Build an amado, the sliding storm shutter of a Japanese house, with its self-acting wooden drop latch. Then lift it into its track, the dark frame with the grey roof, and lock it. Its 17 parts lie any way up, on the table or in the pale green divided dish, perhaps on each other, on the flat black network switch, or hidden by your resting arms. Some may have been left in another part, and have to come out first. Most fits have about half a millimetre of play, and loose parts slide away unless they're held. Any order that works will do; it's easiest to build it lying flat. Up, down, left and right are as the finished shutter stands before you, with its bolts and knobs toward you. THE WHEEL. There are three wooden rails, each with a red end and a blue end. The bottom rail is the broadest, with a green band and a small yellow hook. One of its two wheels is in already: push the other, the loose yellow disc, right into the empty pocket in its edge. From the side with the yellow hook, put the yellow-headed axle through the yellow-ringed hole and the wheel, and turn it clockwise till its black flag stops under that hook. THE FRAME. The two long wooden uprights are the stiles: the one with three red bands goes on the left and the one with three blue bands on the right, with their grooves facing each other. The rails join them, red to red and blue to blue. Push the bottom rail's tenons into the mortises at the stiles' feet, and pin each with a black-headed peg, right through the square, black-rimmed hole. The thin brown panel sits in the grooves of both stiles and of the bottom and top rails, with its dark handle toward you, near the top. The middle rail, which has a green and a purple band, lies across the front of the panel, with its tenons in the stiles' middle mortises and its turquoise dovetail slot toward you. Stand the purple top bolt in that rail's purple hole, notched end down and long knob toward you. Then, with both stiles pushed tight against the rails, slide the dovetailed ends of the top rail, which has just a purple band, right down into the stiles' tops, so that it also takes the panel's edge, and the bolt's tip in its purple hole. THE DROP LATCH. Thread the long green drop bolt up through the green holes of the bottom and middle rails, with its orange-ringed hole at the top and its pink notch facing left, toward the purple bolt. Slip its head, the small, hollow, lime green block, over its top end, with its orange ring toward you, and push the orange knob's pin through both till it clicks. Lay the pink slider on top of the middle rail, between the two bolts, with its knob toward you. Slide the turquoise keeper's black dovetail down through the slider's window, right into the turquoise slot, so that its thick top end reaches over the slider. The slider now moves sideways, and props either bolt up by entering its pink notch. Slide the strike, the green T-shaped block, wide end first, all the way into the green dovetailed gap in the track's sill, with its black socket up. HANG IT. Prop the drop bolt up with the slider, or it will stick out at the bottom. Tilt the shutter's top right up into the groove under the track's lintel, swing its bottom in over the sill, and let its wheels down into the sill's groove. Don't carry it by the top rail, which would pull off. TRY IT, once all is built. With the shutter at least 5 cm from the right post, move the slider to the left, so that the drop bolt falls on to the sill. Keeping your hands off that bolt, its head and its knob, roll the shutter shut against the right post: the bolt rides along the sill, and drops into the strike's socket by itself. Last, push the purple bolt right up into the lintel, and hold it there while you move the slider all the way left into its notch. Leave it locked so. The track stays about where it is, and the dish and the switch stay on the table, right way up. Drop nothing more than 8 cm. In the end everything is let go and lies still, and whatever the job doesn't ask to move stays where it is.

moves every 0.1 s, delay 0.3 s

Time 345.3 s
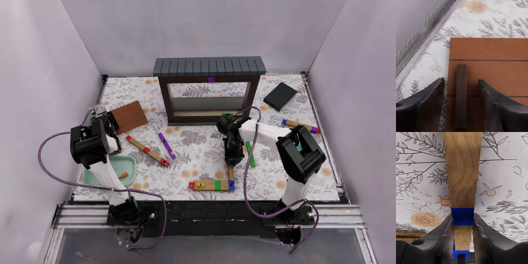C559 R528736348495600501600505499020 L378732407454526585588500547039

hold
hold
hold
R501502500
